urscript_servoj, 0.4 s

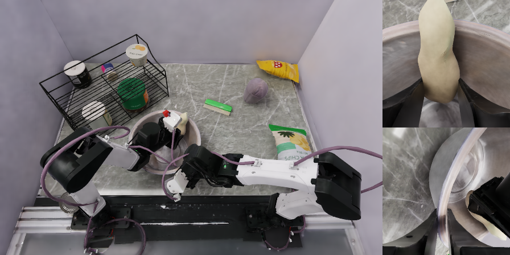R joints 66 81 44 -13 -2 -71, 169 12 101, 24 61 -76, 59 53 61, 15. L joints -38 99 29 50 3 1, 323 43 69, 71 -62 -34, -66 -75 0, 45. Camera -123 8 861, 51 -2 -86, -1 -100 2
servoj([1.1449, 1.4141, 0.7598, -0.2215, -0.0305, -1.2311]) # right
rq_move(212) # right
servoj([-0.6663, 1.7298, 0.5088, 0.8641, 0.0475, 0.0190]) # left
rq_move(121) # left

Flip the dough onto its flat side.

rq_move(235) # right
servoj([-0.6705, 1.7446, 0.5058, 0.8608, 0.0347, 0.0162]) # left
rq_move(75) # left
